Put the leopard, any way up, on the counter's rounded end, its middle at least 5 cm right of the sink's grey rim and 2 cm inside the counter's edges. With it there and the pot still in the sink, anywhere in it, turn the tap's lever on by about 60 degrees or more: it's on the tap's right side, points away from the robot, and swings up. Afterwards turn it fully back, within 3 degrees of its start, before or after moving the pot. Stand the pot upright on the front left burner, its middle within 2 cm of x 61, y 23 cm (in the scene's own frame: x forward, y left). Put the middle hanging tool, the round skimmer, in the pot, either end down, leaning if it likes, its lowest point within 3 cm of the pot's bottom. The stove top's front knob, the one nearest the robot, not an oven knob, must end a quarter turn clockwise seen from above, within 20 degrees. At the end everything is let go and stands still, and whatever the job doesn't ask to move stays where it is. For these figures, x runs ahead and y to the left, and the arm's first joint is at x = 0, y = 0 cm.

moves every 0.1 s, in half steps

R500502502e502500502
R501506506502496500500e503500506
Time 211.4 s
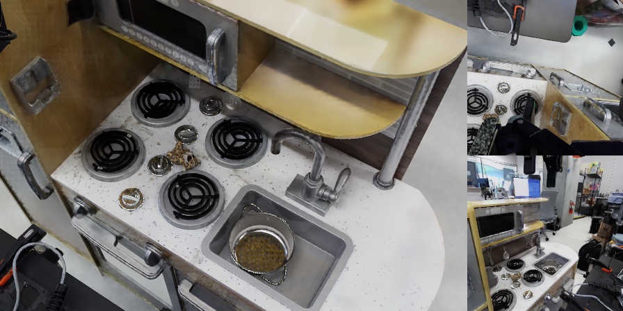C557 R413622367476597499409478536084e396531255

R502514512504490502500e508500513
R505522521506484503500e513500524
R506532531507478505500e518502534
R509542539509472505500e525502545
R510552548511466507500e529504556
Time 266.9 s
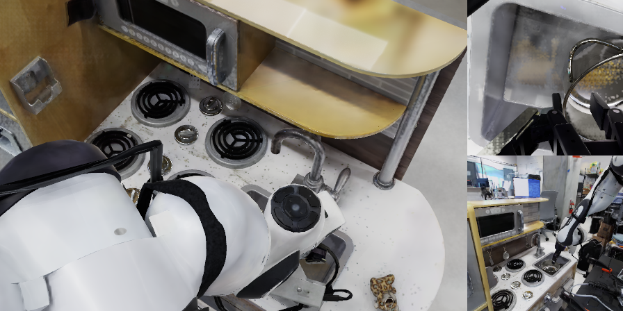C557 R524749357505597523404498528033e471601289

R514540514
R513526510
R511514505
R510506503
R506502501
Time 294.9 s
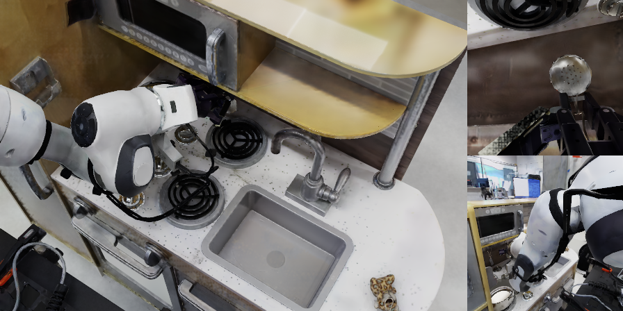C557 R496716431564549559435494576018e402626334

hold
R498502504
R498502504
R500500504
R500500504
R500500504
R500500504
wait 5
R482504482495500505490
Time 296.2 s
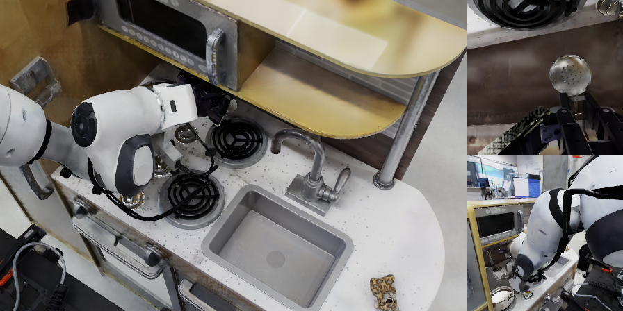C557 R496716432564549559434494575018e402625334

R464504463489500509490
R440502444482498514490
R426494430477496519490
R423486426477494521490
R416478429473486523490
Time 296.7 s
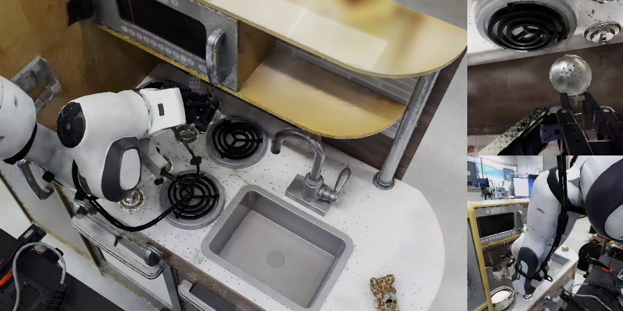C557 R486719426557558558431496572018e402614335

R414472433469480522490e526336485
R415468441467472524490
R416466445465470524490
R416470445465468524490
R416472447463468524490
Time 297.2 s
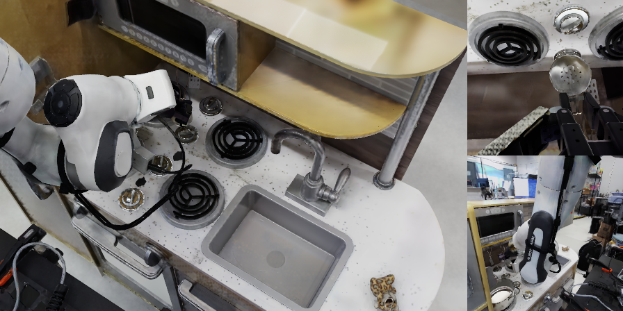C557 R472714423538573556418499557018e410592332

R406480448461468523490
R400486449461468521490
R393496450461470521490
R391504452461474519490
R409508454466480516490
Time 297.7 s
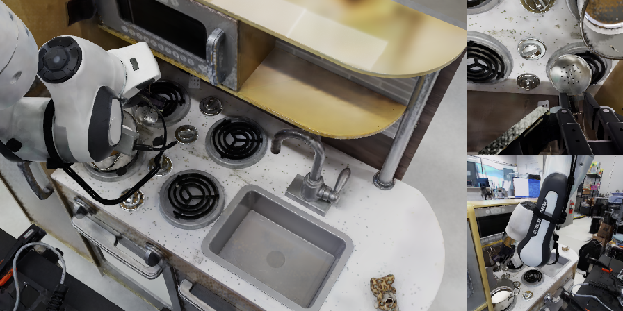C557 R454711421518587547408498539018e420578324

R413522457468484514490
R412536459468486512490
R424540460470488510490
R435558468475492509490
R453568476479494505490
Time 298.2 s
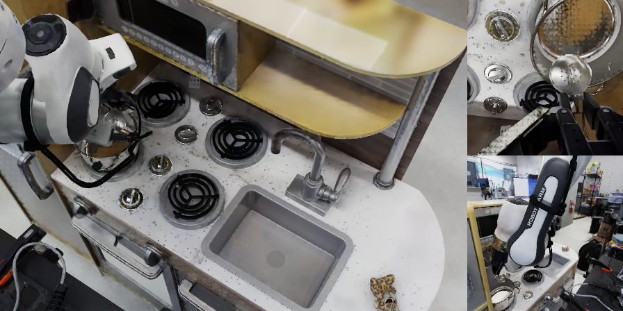C557 R439715420507593536404496529018e421576323

R472564478483498504490
R484574484488500502490
R492576485490502501490
R494576487490502501490
R494562487492502501490
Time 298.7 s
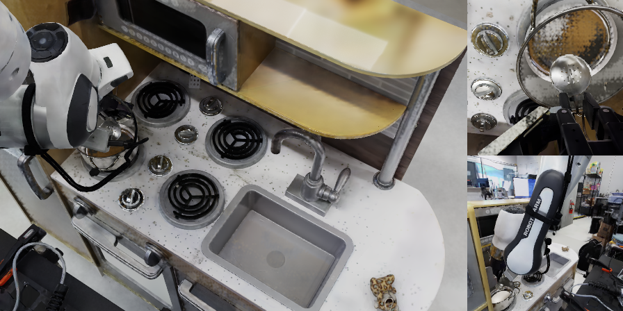C557 R436722419505594533404496528018e421580325

R493556489492502499490
R493550489494502499490
R493548489494502499490
R496548487494504499490
R496548487494504499490
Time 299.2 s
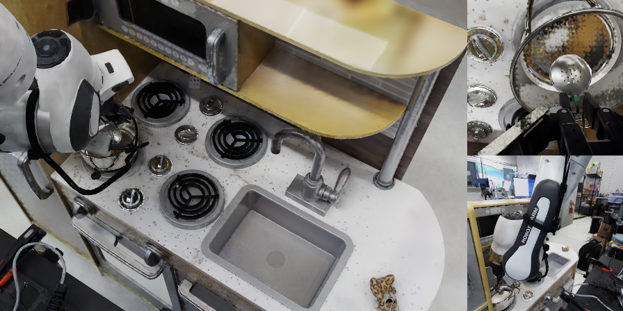C557 R436727420505594532404495527017e422585327

R496548485494504499490
R496548485494504499490
R498542486494504499490
R498534486494504499490
R498530484496504500490
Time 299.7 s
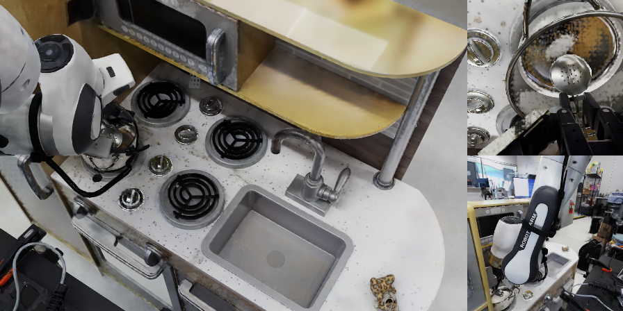C557 R435730421505595532404495527017e422587328

R498526484496504500490
R496526481494504499490
R496526481494504499490
R498524484496504500490
R501518488
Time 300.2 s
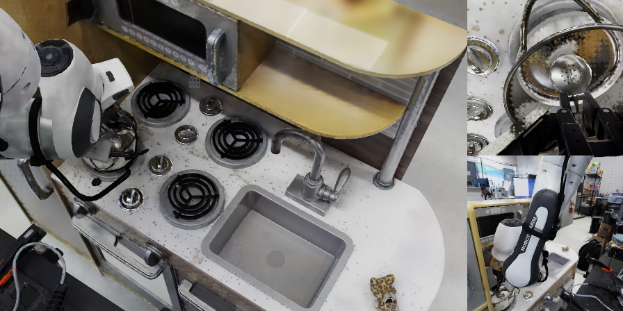C557 R435733419504595531404496527017e421588328

R503508492
hold
R502496502
R502496502
hold
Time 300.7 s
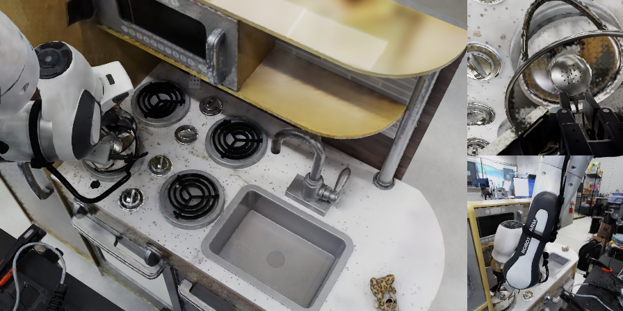C557 R435733419505595530404496529017e421589329

hold
hold
hold
R498498498500500500518
R498498498500500500518
R498498498498500500518
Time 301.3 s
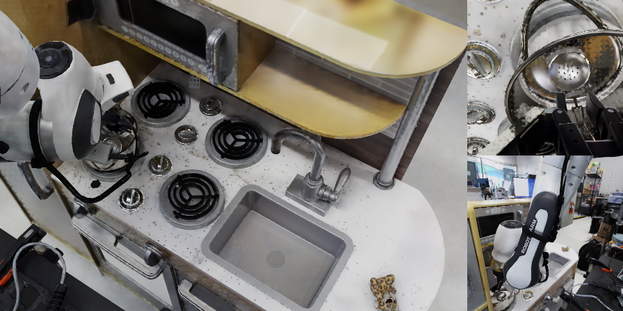C557 R435733419505595531404496529029e421589329

R498500498498500500510
hold
hold
hold
hold
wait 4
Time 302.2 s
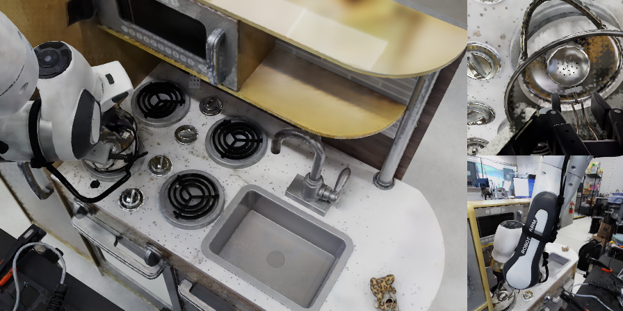C557 R435733419505595530404496529035e420588328

R501472488
R502446480
R510412455
R515386429
R526378401
